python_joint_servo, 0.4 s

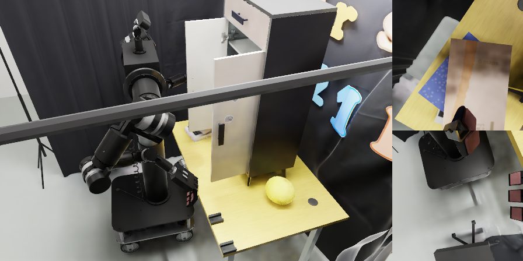R joints 51 -79 -106 -116 141 -42 -125, 157 -385 171, 33 69 -65, 7 -70 -71, 94, tips -32 88 163, 13 187 209, 9 213 185, 11 232 154. L joints 60 93 50 65 -44 -86 -90, 530 330 205, -44 -72 -54, -80 5 60, 117, tips -34 -92 163, 56 -219 212, 49 -245 186, 47 -261 153. Torso joints 54. Base. Camera 5 -1528 1475, 18 77 -62, 97 -22 0
right.servo_j([0.884, -1.377, -1.849, -2.023, 2.464, -0.738, -2.182])
right.gripper.move(0.094)
right.move_thumb(-0.032, 0.088, 0.163)
right.move_index(0.013, 0.187, 0.209)
right.move_middle(0.009, 0.213, 0.185)
right.move_ring(0.011, 0.232, 0.154)
left.servo_j([1.049, 1.626, 0.877, 1.142, -0.772, -1.508, -1.570])
left.gripper.move(0.117)
left.move_thumb(-0.034, -0.092, 0.163)
left.move_index(0.056, -0.219, 0.212)
left.move_middle(0.049, -0.245, 0.186)
left.move_ring(0.047, -0.261, 0.153)
torso.move(0.054)
base.move(0.000, 0.000, 0.000)

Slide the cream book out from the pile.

right.move_thumb(-0.033, 0.088, 0.163)
right.move_index(0.013, 0.187, 0.208)
right.move_middle(0.010, 0.214, 0.185)
left.servo_j([0.951, 1.541, 0.858, 0.878, -0.783, -1.493, -1.419])
left.move_middle(0.050, -0.245, 0.186)
left.move_ring(0.047, -0.262, 0.153)
